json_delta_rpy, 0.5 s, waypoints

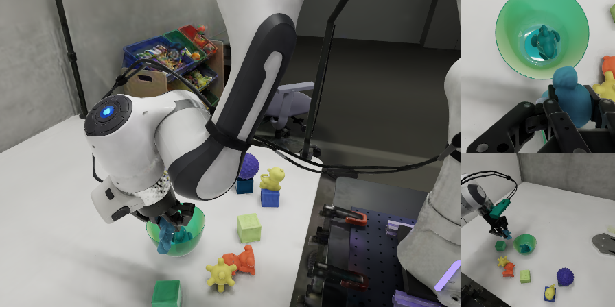R 533 92 171, 5 -38 -92, -98 -18 2, 33. Camera 242 520 657, 29 -80 -52, -94 -34 0

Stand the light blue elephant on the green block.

{"arm": {"position": {"x": -15.8, "y": 45.1, "z": -14.6}, "rotation": {"roll": -9.9, "pitch": 0.7, "yaw": 2.3}, "grip": 0.00}}
